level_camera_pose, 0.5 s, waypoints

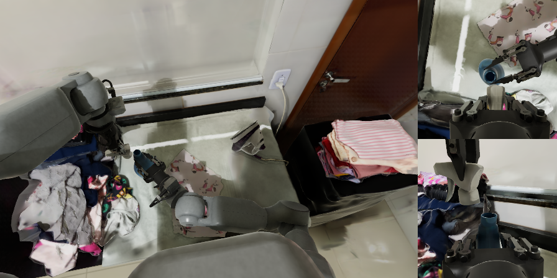R -268 781 349, -70 21 68, 69 0 72, 41. L -289 672 328, 0 100 3, 36 3 -93, 31. Camera 958, 0 88 48, 100 0 0
R433695337430521568569500572041 L428668332500600503536503407031

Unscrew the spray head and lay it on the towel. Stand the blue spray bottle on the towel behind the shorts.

R446695360429521568569500572015 L427677341488594532534534413009
